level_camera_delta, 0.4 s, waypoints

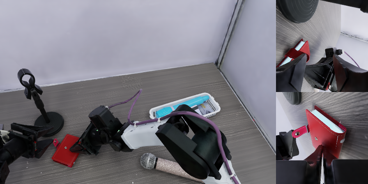R -216 713 398, -76 60 26, 56 80 -21, 0. L -301 667 421, 30 43 85, 13 -90 41, 50. Camera 741, 0 73 68, 100 -1 0

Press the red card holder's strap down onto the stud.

R512527495496501492500 L501501500501500500499
